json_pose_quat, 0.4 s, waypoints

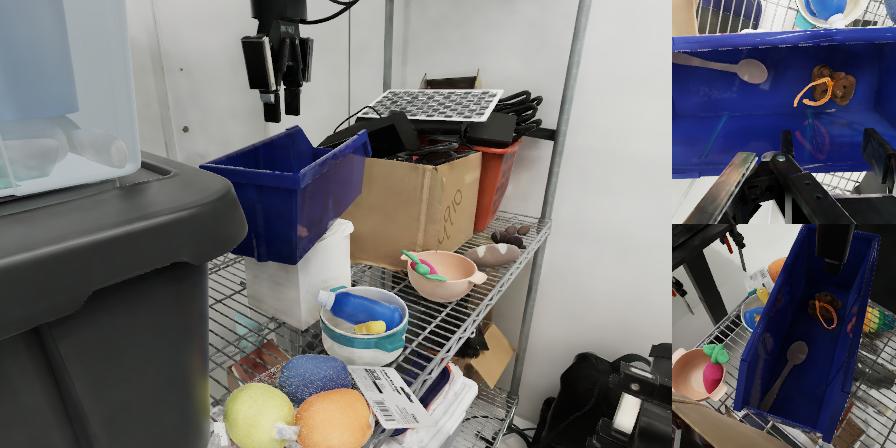R 796 -19 326, 6 -3 -100, -38 92 -5, 56. Camera 350 344 380, 65 -67 -36, -73 -69 -1
{"arm": {"position": [0.796, -0.019, 0.326], "rotation": [0.027, -0.196, 0.980, -0.020], "gripper": 0.056}}

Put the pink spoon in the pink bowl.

{"arm": {"position": [0.807, -0.078, 0.284], "rotation": [0.019, -0.344, 0.937, -0.052]}}
